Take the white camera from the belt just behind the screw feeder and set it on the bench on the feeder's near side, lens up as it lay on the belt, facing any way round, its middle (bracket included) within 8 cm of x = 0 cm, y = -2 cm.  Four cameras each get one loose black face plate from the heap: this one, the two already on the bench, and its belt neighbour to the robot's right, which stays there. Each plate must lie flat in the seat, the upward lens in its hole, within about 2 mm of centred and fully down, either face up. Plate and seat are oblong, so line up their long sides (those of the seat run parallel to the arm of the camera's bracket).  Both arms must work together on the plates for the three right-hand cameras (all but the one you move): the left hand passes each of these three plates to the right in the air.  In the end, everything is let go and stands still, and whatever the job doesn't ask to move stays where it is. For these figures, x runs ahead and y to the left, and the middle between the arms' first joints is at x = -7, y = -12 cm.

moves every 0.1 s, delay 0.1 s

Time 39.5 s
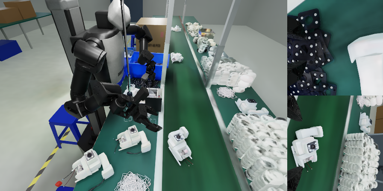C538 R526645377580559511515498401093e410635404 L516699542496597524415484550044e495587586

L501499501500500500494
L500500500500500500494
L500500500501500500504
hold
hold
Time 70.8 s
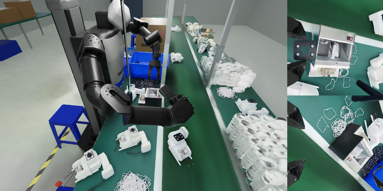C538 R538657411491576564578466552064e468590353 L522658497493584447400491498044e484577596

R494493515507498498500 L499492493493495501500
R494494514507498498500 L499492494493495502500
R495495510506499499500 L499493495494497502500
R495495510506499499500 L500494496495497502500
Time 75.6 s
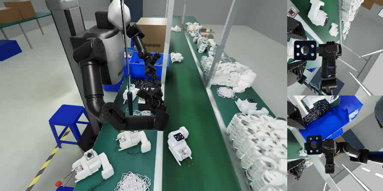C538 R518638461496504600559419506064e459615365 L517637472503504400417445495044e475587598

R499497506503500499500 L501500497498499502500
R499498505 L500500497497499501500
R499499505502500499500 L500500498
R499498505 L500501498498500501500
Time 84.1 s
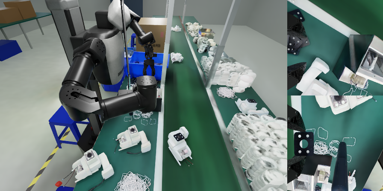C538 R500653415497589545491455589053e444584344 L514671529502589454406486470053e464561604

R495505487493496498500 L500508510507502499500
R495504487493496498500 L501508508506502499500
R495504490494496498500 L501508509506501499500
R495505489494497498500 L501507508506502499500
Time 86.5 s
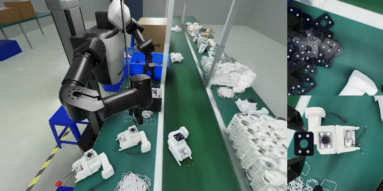C538 R492666395499600505465495594053e444584344 L513690548500600495402499478053e473580600

R499503497497499499500 L501505501
R499503497 L501504501502501500500
R499503497498499500500 L501504503
R499504497497498500500 L501504500502501500500
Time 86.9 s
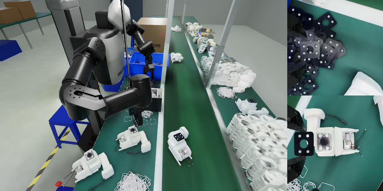C538 R492667394500600502464498593053e445583343 L513692549500600498402500479053e474582599

R499504499 L502503502
hold
hold
L502499500
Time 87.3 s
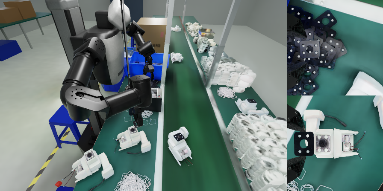C538 R492668393500600500462500593053e445584344 L513693549500600500402500480053e475584599

L502499500
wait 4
R496504498
R491508496
R489509496
R490508496
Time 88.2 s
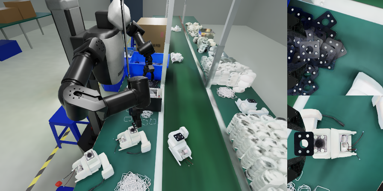C538 R489670392500600500462500592053e443583343 L513693549500600500402500480053e475584599

R491508497500501499500
R492507497
R492507497
R494506497
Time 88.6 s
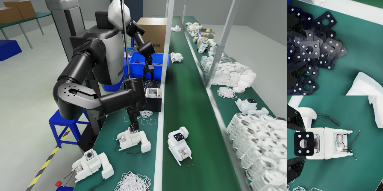C538 R486674391500600500463500593053e440580342 L513693549500600500402500480053e475584599

R494505498
R496503499
R499502500 L500503500
L500506500
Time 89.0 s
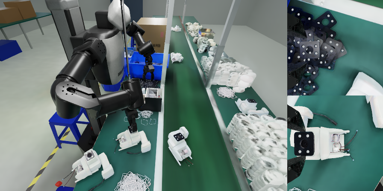C538 R484676390500600500463501593053e438579342 L513693549500600500402500480053e475584599

R501501501 L499507500499500500500
R501502500 L497507499
R500502500 L496507501500499500500
R500502500 L497507500
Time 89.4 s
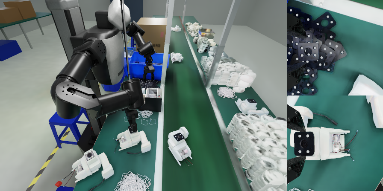C538 R484676390501600500463501593053e438579342 L514695549502600499402501480053e474584599

R500502501 L497506499
R500502501 L498506499499499500500
L497507499
R501502500 L497506500
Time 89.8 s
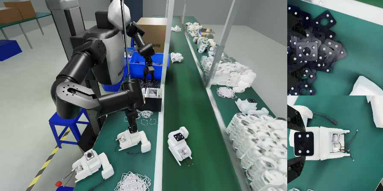C538 R484677390500600500462501593053e438580342 L514697549502600498402502478053e474585599

R501502500 L498506499500500499500
L498506499
R500502500 L496506499499500500500
R500502500 L497506499
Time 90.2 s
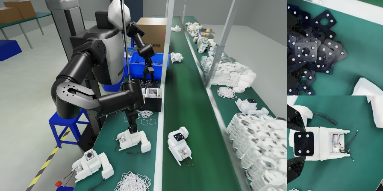C538 R484677390501600499462501593053e438580342 L514699549504600498402503478053e474586599

L496504501
L497502500
L497501499
L497501499
L497501500
L498501499
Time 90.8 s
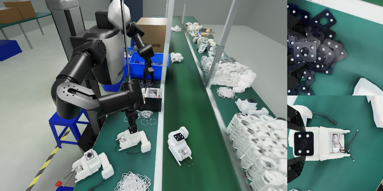C538 R484678390501600500463501593053e438580342 L514700549504600498402503478053e474586599

hold
hold
hold
hold
R500500500500500500514 L499500500500499500485
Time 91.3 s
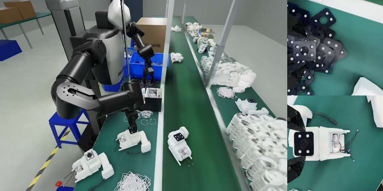C538 R484678390501600500463501593053e438580342 L514700549504600498402503478053e474586599

R500500500500500500512 L499500500500499500485
R500500500500500500509 L501500500500500500489
L502500500500500500494
L501500500500500500494
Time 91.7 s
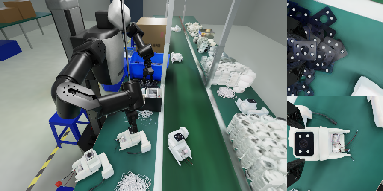C538 R484678390501600500463501593064e438580342 L513700549503600498403502478044e474586599

L502499500500500500494
L501499500500500500504
hold
hold
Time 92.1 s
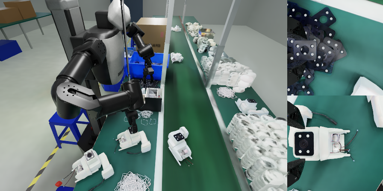C538 R484678390501600500463501593064e438580342 L513700549503600498403502478044e474585599

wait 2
R504491506502502500500 L500490498498499500500
R507482511505503500500 L500480495495499500500
R512480513510506500500 L504472491491498498500
R513481514514508500500 L503470489488496499500
R512486509511507500500 L503477493490497499500
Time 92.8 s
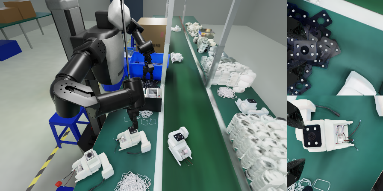C538 R486672396499599512469488594064e438577342 L513692545503599487403499475044e471578601

R509491504506505501500 L503484496493498499500
R507492506506505501500 L500487494493498500500
R507492508507505501500 L500487494493498500500
R505494504505503500500 L501491497495499500500
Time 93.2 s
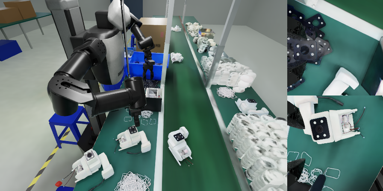C538 R489668400499597524477477594064e437574341 L513685541504597475404497472044e468568603

R506494504505503500500 L500492496495499500500
R506493506506504501500 L500490493494498501500
R506493507507504502500 L500488493494498501500
R507493507506504502500 L501488493493498500500
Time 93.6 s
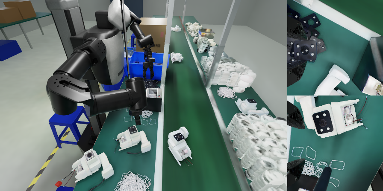C538 R491666403499595533482468593064e437573341 L513681538504594467405493471044e466563603

R506494506505503501500 L500491495494498500500
R506494506505503501500 L500492496495498501500
R506493507506504501500 L500490493494498501500
R507493509507504501500 L501489492494498500500
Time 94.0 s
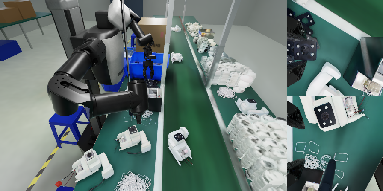C538 R493663406499591541488459591064e437574341 L514676535504591458405490469044e464560604

R506493507506504502500 L500490492494498501500
R505494507506503502500 L500491493494499501500
R505494507506503502500 L501491493494499500500
R506493508506503502500 L500490492494498501500
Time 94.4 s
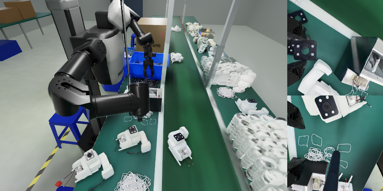C538 R495661409498587549494451587064e438575341 L514672531505586450406487468044e463557604

R507493509506503502500 L500490491494498501500
R507493509507503502500 L501490491493499501500
R505494508506503502500 L500491493494499501500
R505494508506503502500 L501491493495498501500e501493499
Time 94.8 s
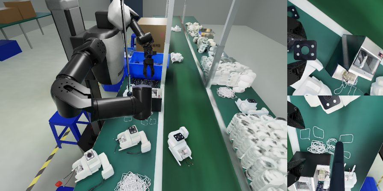C538 R497659413498582557500443582064e439578342 L514668527504581442407482468044e462556604

R506494509506503503500 L500490491494498501500
R506493509506503503500 L500491491494499501500
R507493509507503502500 L499491491493499501500
R505494508506502502500 L499492491494498501500
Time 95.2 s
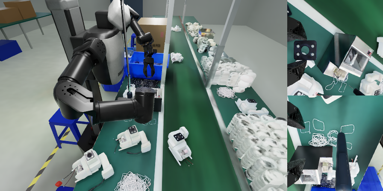C538 R500656417498576565506436576064e441581342 L514663522505575435408478468044e462554603

R505494509506502503500 L499493492495498501500
R506494510506502503500 L500492490494499501500
R506494509506503503500 L500491489493499502500
R506493509506503503500 L501491488493499501500
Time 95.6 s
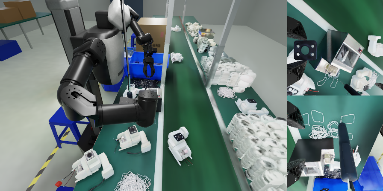C538 R502654421497570571511429570064e442584343 L514660518505570428409474468044e462554603

R506494509506503503500 L501491488494499501500
R505494510506502503500 L500491488494499501500
R505493510507502503500 L501491488493499501500
R506493510507502503500 L500492488493499502500
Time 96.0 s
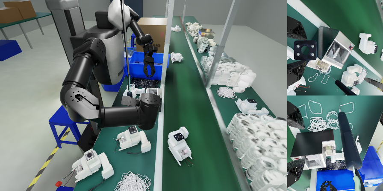C538 R504652425497563578518424563064e444587344 L515656513505563422410470469044e462556604

R506494510506502503500 L501492488493499502500
R506494510506502503500 L501491488493499501500
R504496505503501502500 L500495493496499500500
R503496506503501502500 L500495493496500501500
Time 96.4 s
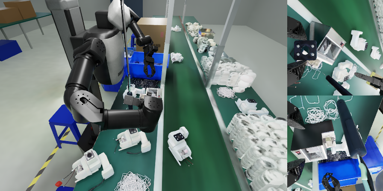C538 R506650429497556583523420555064e446590346 L515653509505555417411465471044e463558604

R505493509506501503500 L500493489495500502500
R506493511507502503500 L501492487494499501500
R507494511506502503500 L501491487493499501500
R506494511506502503500 L500492487493499502500
